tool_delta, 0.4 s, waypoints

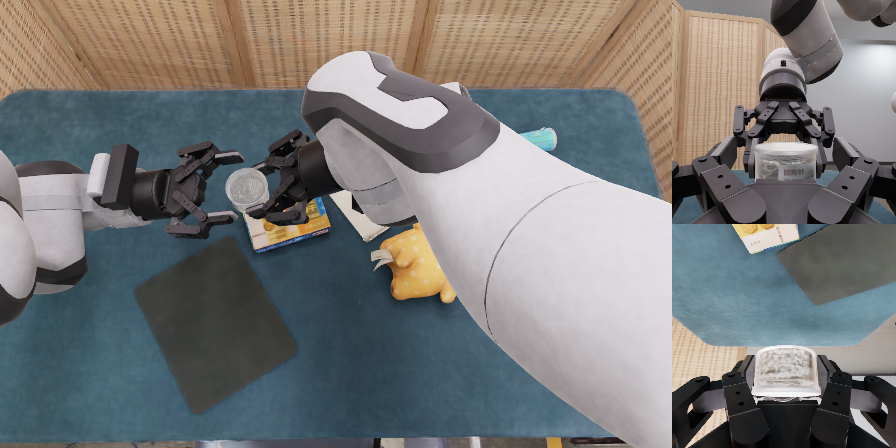R -111 638 298, -80 60 -1, 1 0 -100, 54. L -141 621 299, 96 -29 -2, -2 0 -100, 85. Camera 874, 1 93 36, 100 -1 0

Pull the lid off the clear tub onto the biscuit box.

R500500500500500500460 L499502505503496502500
